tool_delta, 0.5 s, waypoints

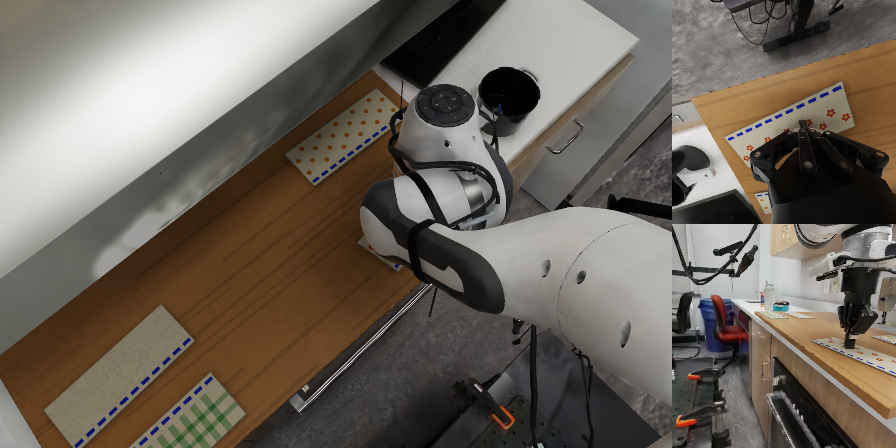R 125 846 356, 0 100 0, -90 0 -44, 0. Camera 907, 0 93 38, 100 0 0

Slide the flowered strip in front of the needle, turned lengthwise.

R512568517500501498499
